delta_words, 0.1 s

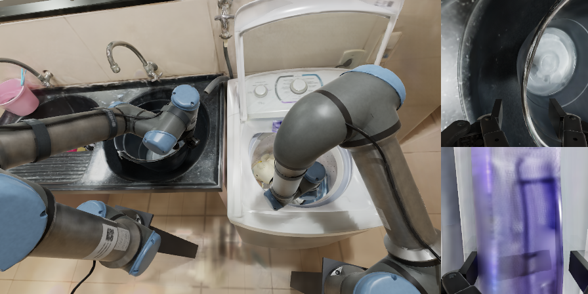R 223 877 558, 4 -3 100, -1 -100 -3, 88. L -252 744 439, -32 94 11, -75 -32 59, 50. Camera 821, -12 87 47, 99 14 0

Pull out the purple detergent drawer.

R up 3 near 3 tipnear 1 cw 1 tipleft 1 close 1 L right 0 close 1
